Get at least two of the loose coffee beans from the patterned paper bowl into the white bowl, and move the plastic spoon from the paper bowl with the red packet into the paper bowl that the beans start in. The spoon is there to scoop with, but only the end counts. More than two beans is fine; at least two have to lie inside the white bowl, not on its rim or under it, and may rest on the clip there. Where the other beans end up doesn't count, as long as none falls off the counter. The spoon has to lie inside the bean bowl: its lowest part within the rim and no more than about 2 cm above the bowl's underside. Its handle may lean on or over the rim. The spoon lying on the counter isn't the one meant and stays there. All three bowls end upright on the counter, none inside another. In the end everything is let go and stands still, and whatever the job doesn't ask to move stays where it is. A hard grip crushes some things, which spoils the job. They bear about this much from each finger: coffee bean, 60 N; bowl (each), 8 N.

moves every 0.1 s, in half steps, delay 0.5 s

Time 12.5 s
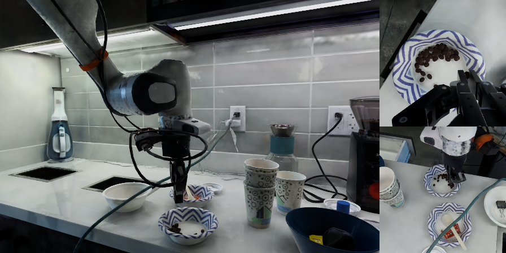C505 R491563394502600501477500597011e415436324

R504498500
R504498500
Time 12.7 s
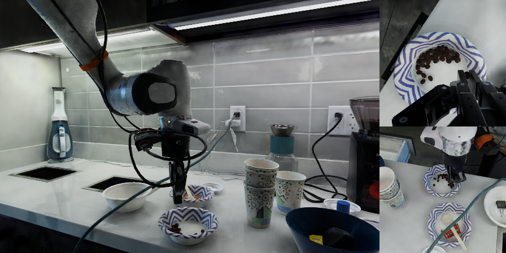C505 R490564393501600500477500597011e415436324

R504498500
hold
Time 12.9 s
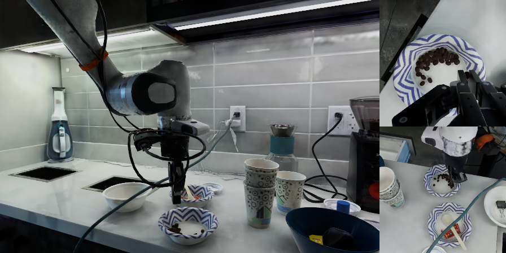C505 R489564393500600500477500597011e415436324

hold
hold
